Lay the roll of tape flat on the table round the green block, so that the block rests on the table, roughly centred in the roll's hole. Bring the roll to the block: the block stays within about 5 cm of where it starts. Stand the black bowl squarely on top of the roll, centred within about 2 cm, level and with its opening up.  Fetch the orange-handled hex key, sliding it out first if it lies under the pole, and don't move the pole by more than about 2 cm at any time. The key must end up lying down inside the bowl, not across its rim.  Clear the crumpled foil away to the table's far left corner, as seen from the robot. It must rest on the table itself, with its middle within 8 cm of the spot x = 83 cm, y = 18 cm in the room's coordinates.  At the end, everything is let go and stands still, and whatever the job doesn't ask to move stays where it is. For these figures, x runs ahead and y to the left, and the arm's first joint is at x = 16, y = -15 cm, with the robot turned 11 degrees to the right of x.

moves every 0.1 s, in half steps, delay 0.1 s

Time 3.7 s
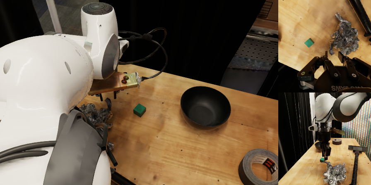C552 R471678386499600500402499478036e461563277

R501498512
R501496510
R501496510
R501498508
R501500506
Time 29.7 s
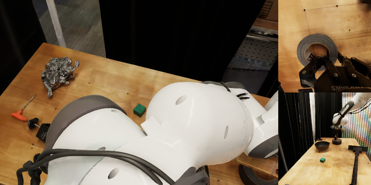C552 R579695336501600500411501545028e490571280

R494458497
R496444498
R498444498
R502446500
R504454500
R506460501
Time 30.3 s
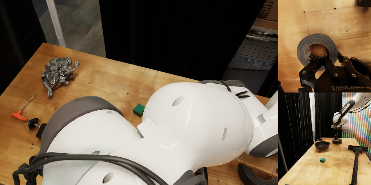C552 R577693336500600501410499545028e489570279

R506466499
R508476499
R508486501
R508498503
R506504505
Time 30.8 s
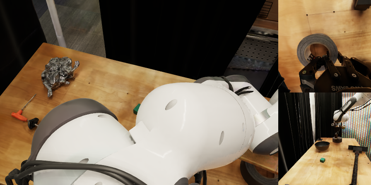C552 R577688335500600500410500545028e487569277

R504506504
R504508504
R506508505
R506506503
R506506503
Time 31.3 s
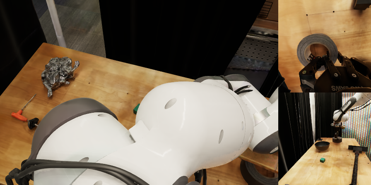C552 R578688336500600500411500545028e487569277

R504502502
hold
hold
hold
hold
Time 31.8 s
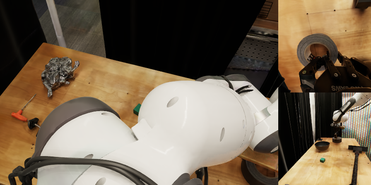C552 R578688336500600500411501545028e487569278

hold
R483488508
R468476519
R449458529
R434444535
R426436537
R422434534
R418438532
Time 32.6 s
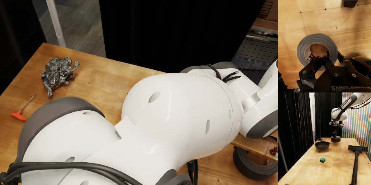C552 R571682343500600499411501545028e484567277

R415444529
R413450529
R410456531
R408464531
R406470533
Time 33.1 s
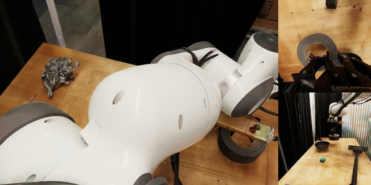C552 R558672352500600499411500545028e477564273

R406476533
R406482535
R406488535
R406494535
R406498533
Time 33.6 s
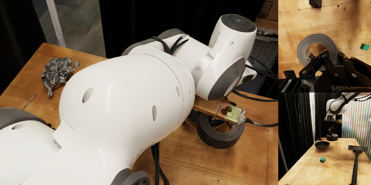C552 R543668362500600500411500545028e473563272

R408500533
R410500533
R412500535
R412500535
R412500537
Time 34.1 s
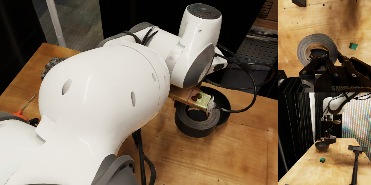C552 R527669371499600499411500545028e470563273

R414502537
R415502540
R417508540
R421512544
R423520546
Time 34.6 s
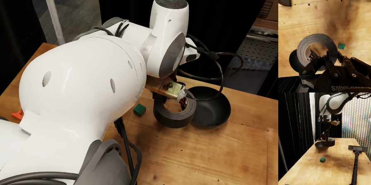C552 R511669379499600499411500545028e467563274

R426528551
R430538555
R434544557
R438554556
R440560554
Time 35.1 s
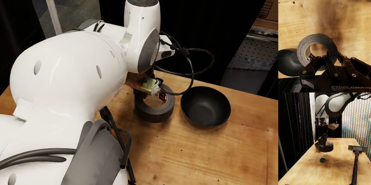C552 R497674386500600498411500545028e466564279

R447564549
R455564544
R470548533
R481546524
R490542519
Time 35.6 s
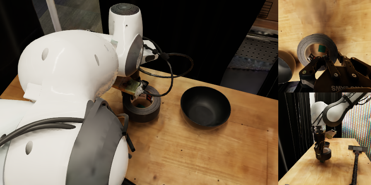C552 R488684392500600498411501545028e465567286

R492540515
R493530513
R493528511
R493524509
R495522508
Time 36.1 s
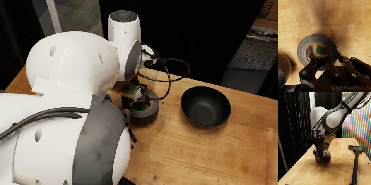C552 R487690394500600498411501545028e466569290

R495524508
R495518506
R495520506
R493520505
R494518503
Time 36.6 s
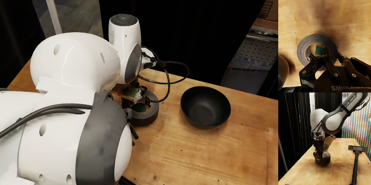C552 R487693394500600498411501545028e466570292

R494514503
R494510503
R494506503
R494506503
R494504503
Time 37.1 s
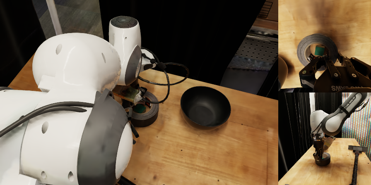C552 R487695394500600498411501545028e467571293

R494506499
R496504498
R501504494
R503502494
R503502494
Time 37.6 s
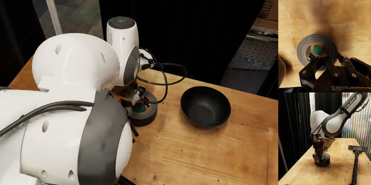C552 R486695395501600500411501545028e466571293

R503502492
R503502492
R501502492
R501502492
R501502494
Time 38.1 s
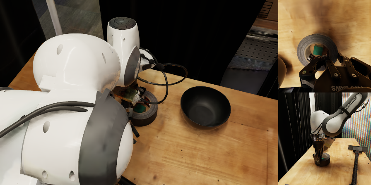C552 R486695395501600500411500545028e467571293

R501500494
R498500496
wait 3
R498500498500500502514
R498500498500500502512
R498500500500500502512
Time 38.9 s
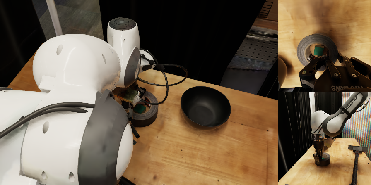C552 R487695395501600500411501545031e467571292

R498498502500500502506
R498496504
R497496506
R498498504
R498498504
R498500504
